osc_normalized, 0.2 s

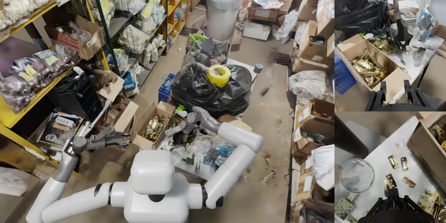R 346 -83 93, -25 42 -87, 86 51 0, 1. L 303 176 245, 36 -84 -40, -92 -39 0, 35. Camera -138 -31 1199, 55 0 -84, 2 -100 2

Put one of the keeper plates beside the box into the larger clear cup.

[-0.034, -0.003, 0.022, -0.021, -0.018, -0.004, 1.00, 0.000, 0.000, 0.000, 0.000, 0.000, 0.000, 0.01]
